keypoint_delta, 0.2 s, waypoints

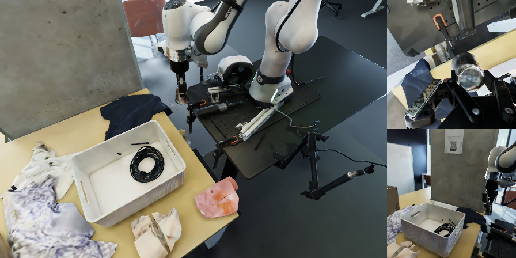R -48 595 653, 2 100 0, 11 0 -99, 52. Camera 868, 0 80 60, 100 0 0

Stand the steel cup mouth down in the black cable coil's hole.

R466507463513499462505499541
